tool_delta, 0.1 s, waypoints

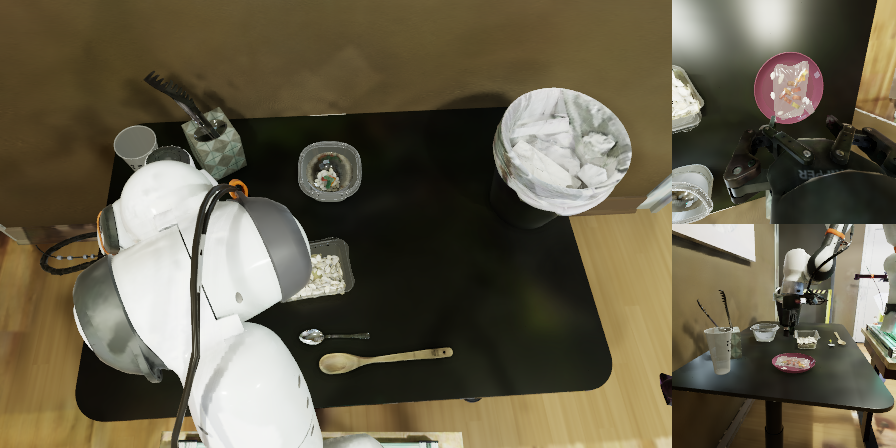R -335 1010 464, -19 98 3, -98 -19 4, 88. Camera 1137, 0 89 45, 100 0 0

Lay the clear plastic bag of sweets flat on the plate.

R495502464502502501500
